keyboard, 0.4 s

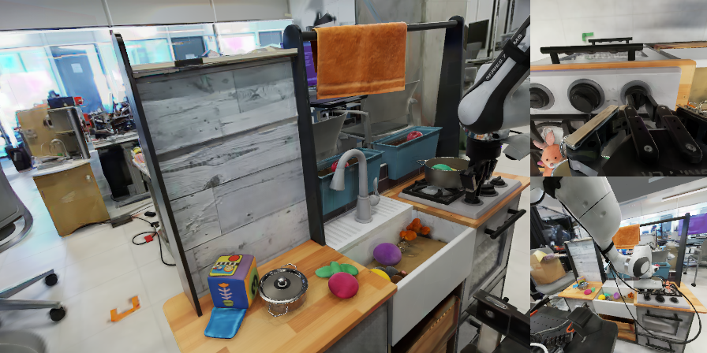R 526 386 715, 0 99 12, -85 6 -52, 24. Camera 538, -5 33 94, 99 14 0

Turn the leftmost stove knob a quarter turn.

> r18 s3 x1
